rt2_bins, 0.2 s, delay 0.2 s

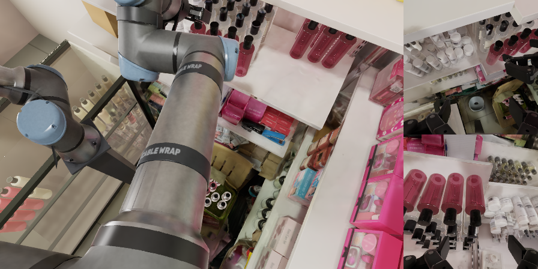R 505 252 215, 61 33 -72, -48 88 0, 88. L 371 365 302, 46 0 -89, 1 -100 1, 88. Camera 189 -182 645, 23 28 -93, 77 -64 0

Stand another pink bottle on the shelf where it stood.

0 128 128 128 128 128 128 0 128 128 128 128 128 128 0
